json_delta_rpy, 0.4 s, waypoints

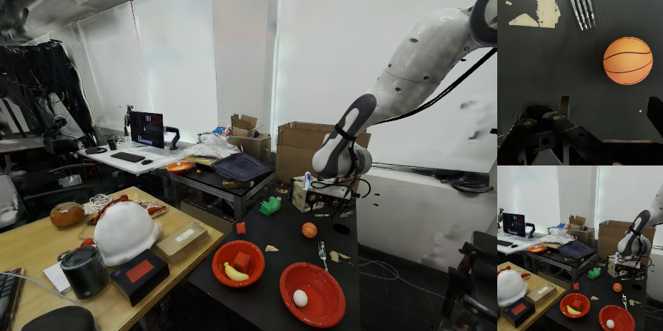R 583 -113 105, -1 2 -100, 92 38 0, 78. Camera 322 527 563, 70 -61 -36, -66 -76 1

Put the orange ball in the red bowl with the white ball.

{"arm": {"position": {"x": 21.7, "y": 41.4, "z": 2.8}, "rotation": {"roll": -1.5, "pitch": -1.2, "yaw": 7.8}, "grip": 0.88}}
